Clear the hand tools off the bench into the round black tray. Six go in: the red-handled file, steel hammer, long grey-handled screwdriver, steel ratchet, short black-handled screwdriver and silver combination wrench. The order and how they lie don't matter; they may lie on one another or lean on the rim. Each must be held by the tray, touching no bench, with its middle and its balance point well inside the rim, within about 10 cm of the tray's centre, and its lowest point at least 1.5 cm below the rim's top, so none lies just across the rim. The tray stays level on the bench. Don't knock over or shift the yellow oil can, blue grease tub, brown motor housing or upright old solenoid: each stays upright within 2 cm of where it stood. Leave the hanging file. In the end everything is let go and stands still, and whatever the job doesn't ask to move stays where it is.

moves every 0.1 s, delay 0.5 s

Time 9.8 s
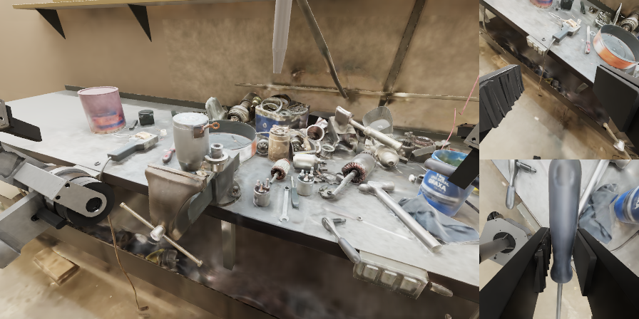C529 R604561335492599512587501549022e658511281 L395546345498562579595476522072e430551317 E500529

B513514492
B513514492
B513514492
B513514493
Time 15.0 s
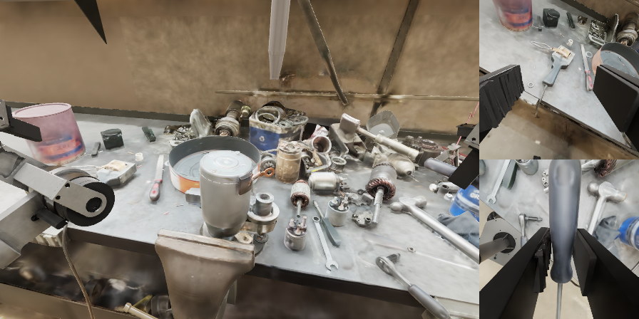C530 R603561339492599512587501549022e656511285 L394546349498562579595476522072e429552321 E500529

B512515493
B513514493
B513514493
B513514493
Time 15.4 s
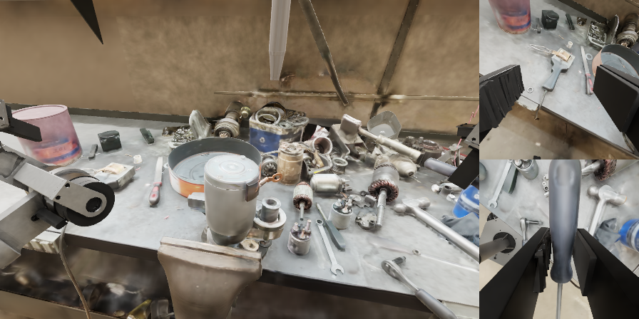C529 R605562339492599512587501549022e659512284 L396547349498562579595476521072e431553321 E500529

B513514492
B512514492
B512514492
B512514492
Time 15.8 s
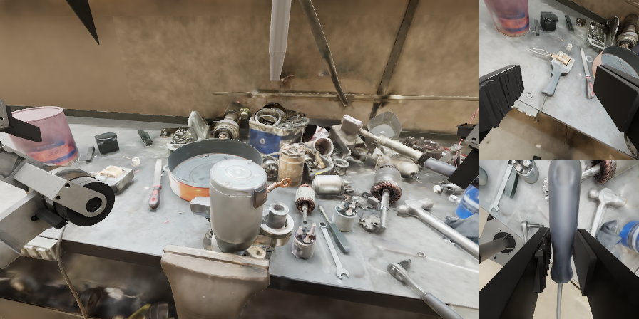C529 R603561340492599512587501549022e656510285 L394546351498562579595476521072e429551323 E500529

B513514493
B513514493
B513514493
B513514493
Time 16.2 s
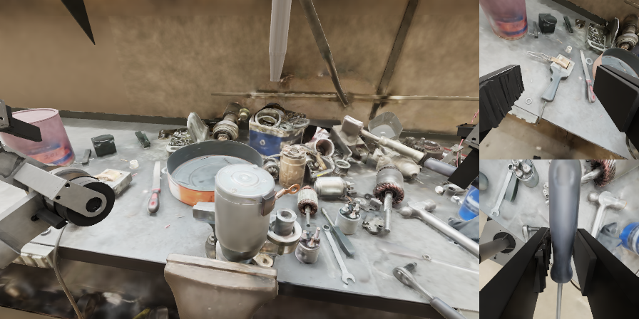C529 R608561335492599512587501548022e662510280 L400545346498562579595476521072e434551318 E500529

B512514493
B512515493
B512515492
B513515492
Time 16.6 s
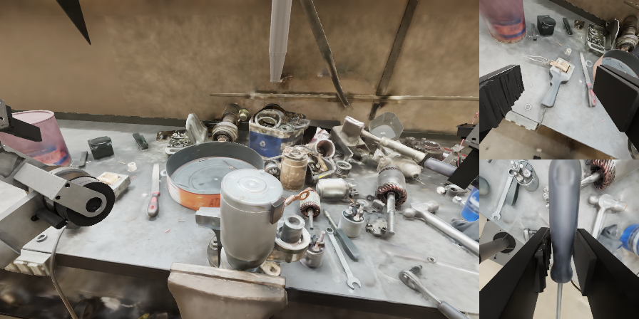C529 R604562339492599512587501550022e658511284 L395547347497562579594476522072e430552319 E500529

B513514492
B513514492
B513514493
B512514493
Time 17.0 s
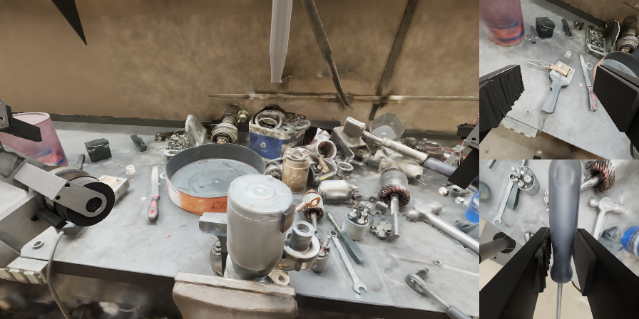C530 R604561341492599512587501549022e657510286 L395546351498562579595476522072e430551323 E500529

B512514493
B512514493
B512514493
B513514492
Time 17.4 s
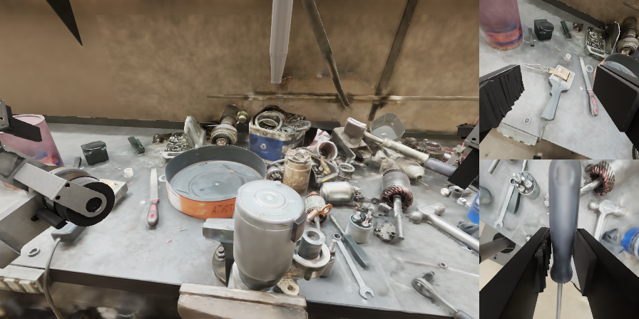C530 R604562335492599512587501550022e658512281 L395547343497562579594476522072e430552315 E500529

B513514492
B513514492
B513515493
B512515493
